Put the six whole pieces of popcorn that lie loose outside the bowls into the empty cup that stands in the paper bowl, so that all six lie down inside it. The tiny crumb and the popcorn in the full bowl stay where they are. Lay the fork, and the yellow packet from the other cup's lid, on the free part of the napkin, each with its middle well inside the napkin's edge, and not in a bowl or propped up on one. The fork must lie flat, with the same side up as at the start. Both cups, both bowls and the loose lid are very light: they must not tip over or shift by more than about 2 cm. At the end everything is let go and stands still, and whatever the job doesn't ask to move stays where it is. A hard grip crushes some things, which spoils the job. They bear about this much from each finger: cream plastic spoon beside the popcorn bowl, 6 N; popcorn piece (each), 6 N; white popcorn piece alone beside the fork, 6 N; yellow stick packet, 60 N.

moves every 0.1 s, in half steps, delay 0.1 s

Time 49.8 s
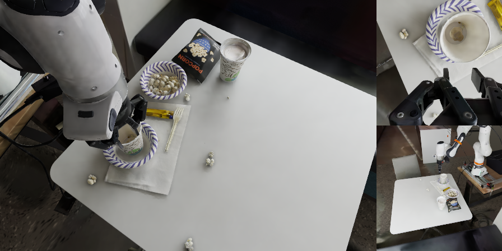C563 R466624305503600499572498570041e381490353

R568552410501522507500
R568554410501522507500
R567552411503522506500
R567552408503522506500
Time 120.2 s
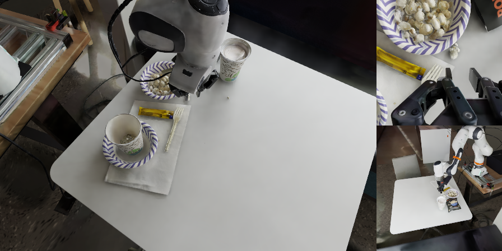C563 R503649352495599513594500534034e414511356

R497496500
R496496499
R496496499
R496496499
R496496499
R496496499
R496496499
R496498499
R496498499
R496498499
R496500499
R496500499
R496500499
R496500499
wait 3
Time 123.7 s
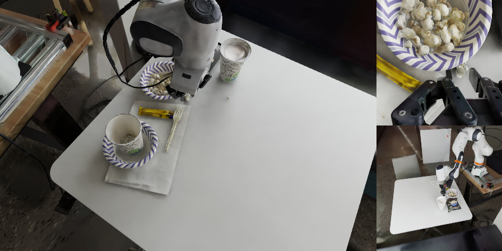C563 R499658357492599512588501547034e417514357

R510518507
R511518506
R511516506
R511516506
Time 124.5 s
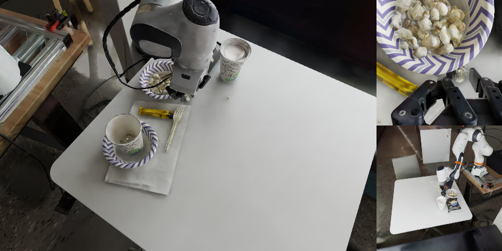C563 R499661358493599512588500548034e418515357

R509498497
R507496499
R504498499
hold
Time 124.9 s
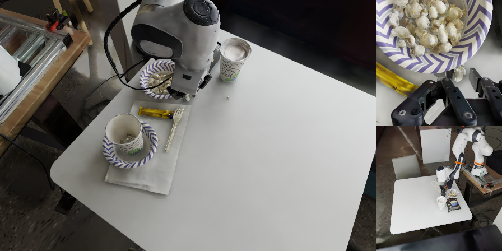C563 R500661358494599512588500548034e418516357

hold
hold
hold
hold
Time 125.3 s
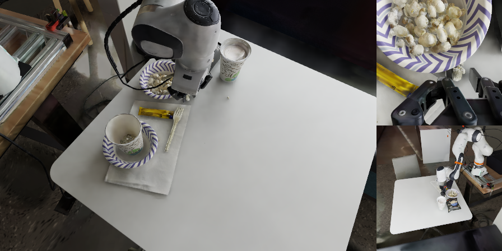C563 R500661358494599512588500548034e418516357

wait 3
R499498499501500501486
R499498499501500501486
R499498499500500500489
hold
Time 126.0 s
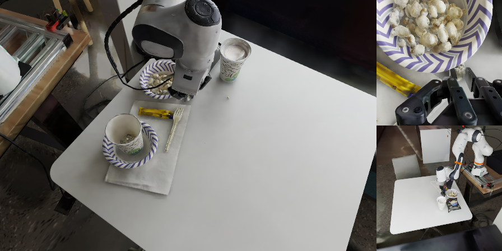C563 R500661358493599512588500548020e418516357

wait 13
R503486500
R506472497
R507442496
R504418496
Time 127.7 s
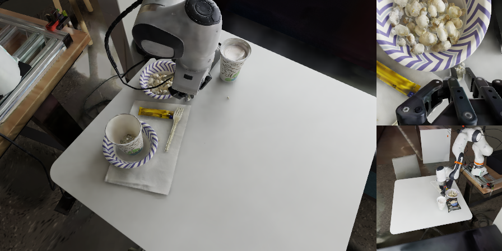C563 R501660358494599512588500548019e418515357

R479400476
R456394456497500500500
R435408440
R421424435494500500500
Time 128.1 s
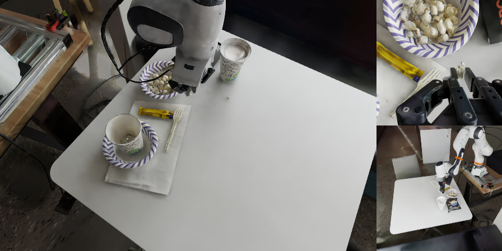C563 R501647354495599511588499548019e412509357

R416436434
R430454452
R432456454494498500500
R432456452494498500500
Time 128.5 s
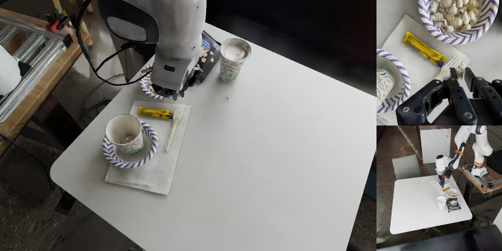C563 R492639344496599510588499547019e403501356

R430450443493498499500
R441456452493498499500
R439454447492496500500
R437454445490496499500
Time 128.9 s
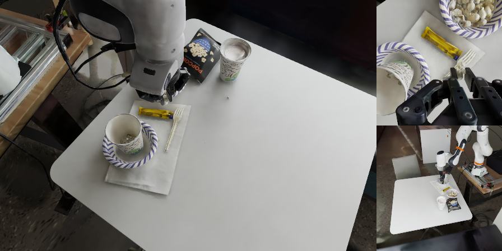C563 R485633337497600509588498547019e395496356

R431450439490496499500
R441458449492498500500
R438468443493498499500
R434478439492498500500
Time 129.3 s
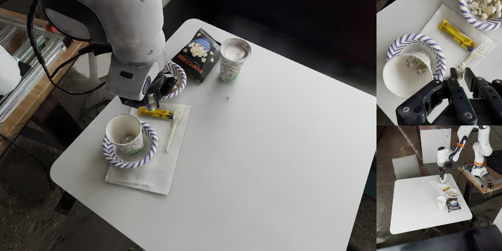C563 R477628329499600506588498547019e388493355

R427486432490496499500
R441488443490496499500
R447506449492496497500
R454518456492496497500
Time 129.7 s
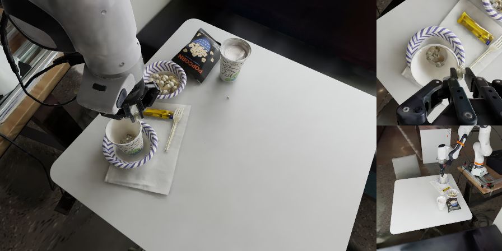C563 R468627320499600504588499547019e383491355

R458528460492496497500
R469534472493496499500
R482534482493498499500
R494534489494498500500
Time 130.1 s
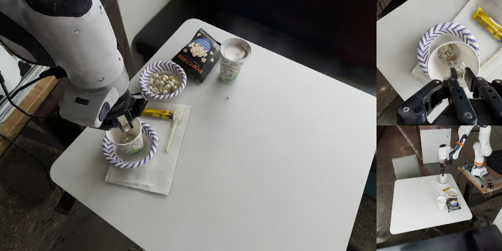C563 R462631316500600503588499547019e382490354

R500532492494496500500
R503530492
R503524492
R504522493
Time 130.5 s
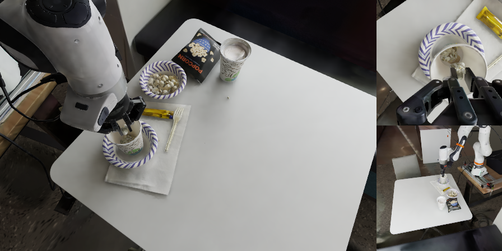C563 R461635315500600502588499547019e383491353

R504522493
R504522493
R504520493
R506516494
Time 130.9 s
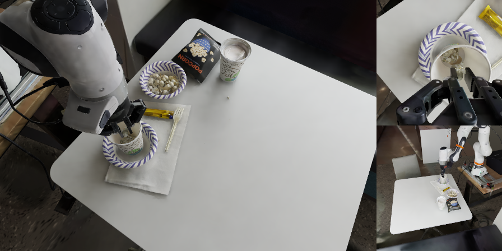C563 R461637315500600502588499548019e385492353

R506510494
R506508494
R506506494
R506504494
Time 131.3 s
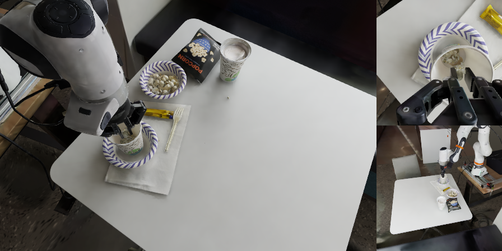C563 R461638315500600502588499548019e386492352

R504504496
R503504497
R504502499
hold
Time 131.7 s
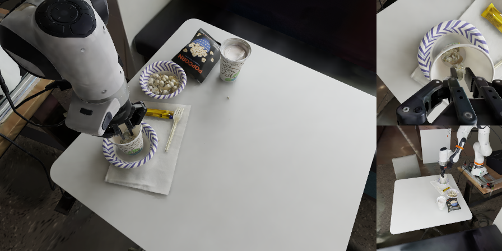C563 R462639315500600501587500549019e386492352

hold
hold
hold
hold
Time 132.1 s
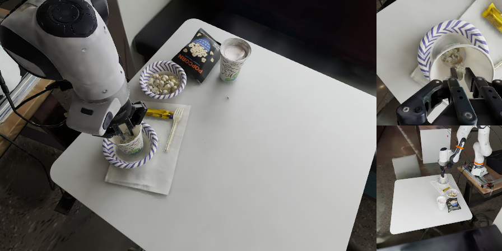C563 R462639315500600500587500550019e387493352

hold
hold
hold
hold
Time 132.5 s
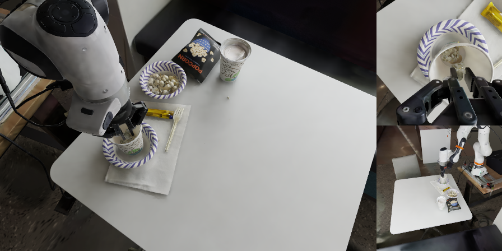C563 R462639315500600500587500549019e387493352

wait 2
R497502500500500500507
R497500500500500500507
R497500500500500500505
hold
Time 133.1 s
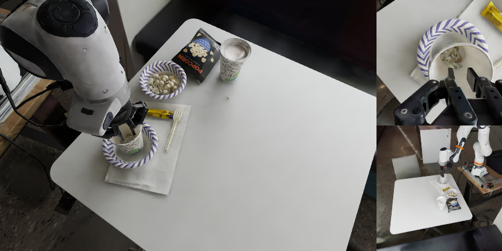C563 R462639315500600500587500549027e387493352

hold
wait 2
R499476501
R499454501
R499420501
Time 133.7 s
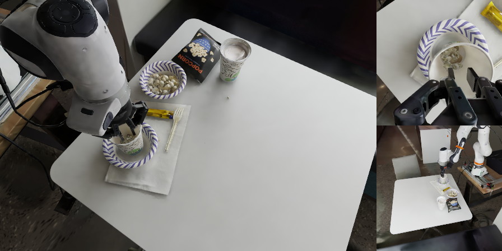C563 R462638314500600500587500549027e386492352

R497390503
R494380503
R490382504
R487404504
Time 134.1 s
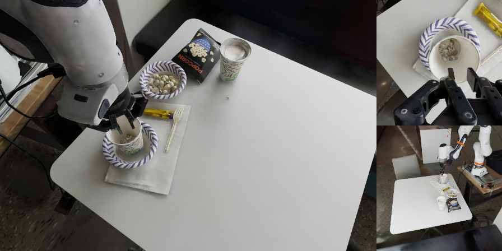C563 R463626314501600500587500549027e379489355

R486428506
R489456506
R490476504
R491488506
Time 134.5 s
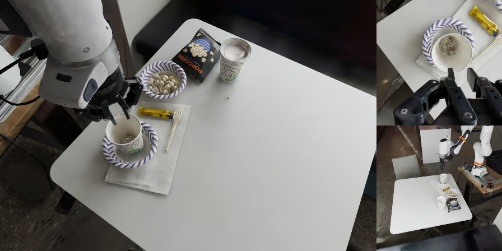C563 R463616314501600499587499549027e372487357

R493492504
R493492504
R493492504
R494492503
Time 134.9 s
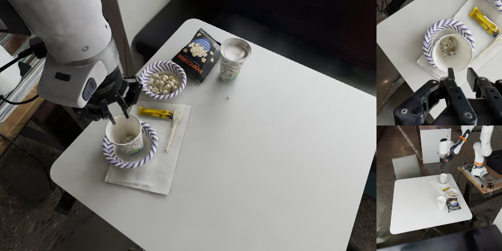C563 R462616314501600500587500549027e371487357

R497492503
R499494501
R499496501
hold
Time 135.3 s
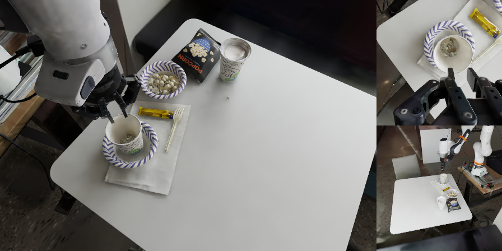C563 R462615314500600500587500549027e371487358

hold
hold
hold
hold
hold
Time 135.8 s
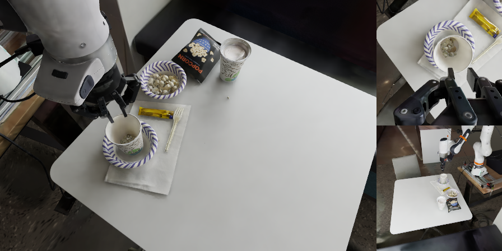C563 R462615314500600500587500549027e370487358

hold
hold
hold
hold
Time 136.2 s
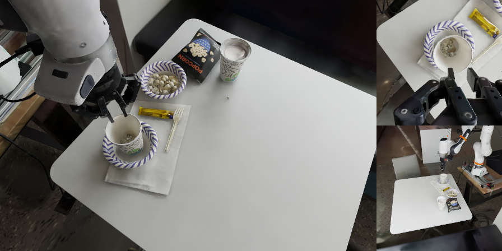C563 R462615315500600500587500549027e370487358

hold
hold
hold
hold
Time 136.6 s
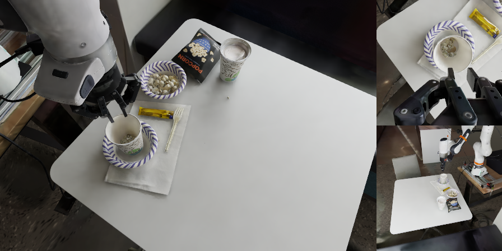C563 R462615315500600500587500549027e370487358

hold
hold
hold
hold
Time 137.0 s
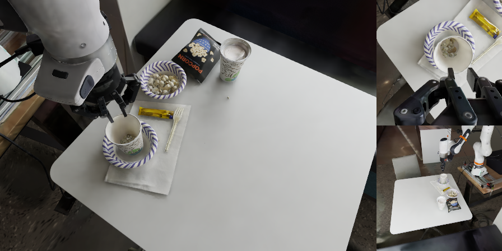C563 R462615315500600500587500549027e370487358

done
